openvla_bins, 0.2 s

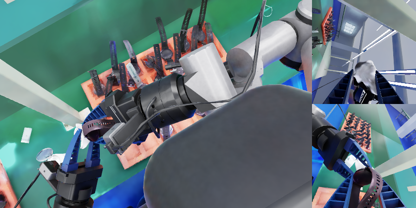R -138 60 586, -83 35 44, -50 -81 -31, 44. L -157 71 602, 20 -98 -3, -48 -7 -88, 43. Camera 897, 0 -22 -97

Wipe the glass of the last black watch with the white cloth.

128 128 128 128 128 128 0 131 129 133 128 128 128 0
